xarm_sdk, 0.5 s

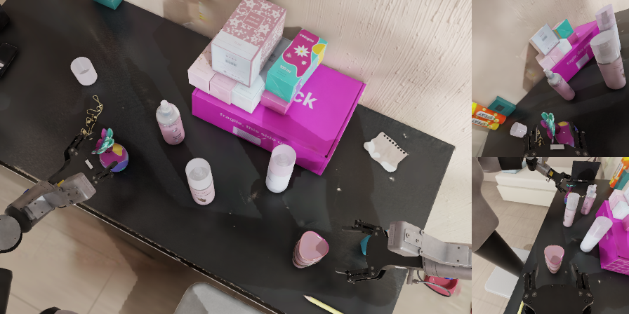R 341 -82 184, -20 79 -57, 97 24 -1, 70. L 308 450 127, 90 -8 -42, -34 -73 -59, 69. Camera 120 31 1030, 32 17 -93, 46 -89 0
right.set_servo_cartesian([341.0, -82.4, 184.2, -178.6, -55.0, 102.7])
right.set_gripper_position(843)
left.set_servo_cartesian([307.9, 450.1, 126.5, -125.4, -43.5, -69.0])
left.set_gripper_position(830)

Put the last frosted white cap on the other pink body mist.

right.set_servo_cartesian([340.9, -82.4, 184.1, -178.6, -55.0, 102.8])
right.set_gripper_position(845)
left.set_servo_cartesian([284.8, 455.0, 138.8, -125.4, -43.2, -69.3])
left.set_gripper_position(846)
